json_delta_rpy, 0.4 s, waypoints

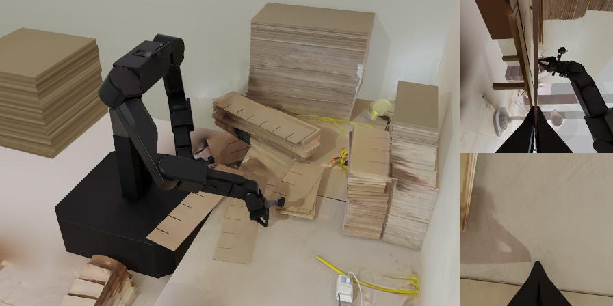R 582 -217 22, 34 9 -94, 30 -96 1, 0. L 270 -12 19, 90 -44 -2, -1 -5 100, 1. Camera 908 -1529 1274, -28 78 -56, 94 34 0

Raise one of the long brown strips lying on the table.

{"right": {"position": {"x": -25.9, "y": 0.2, "z": -10.9}, "rotation": {"roll": 0.5, "pitch": 0.8, "yaw": 0.6}}, "left": {"position": {"x": -0.1, "y": -0.2, "z": 0.2}, "grip": 0.00}}
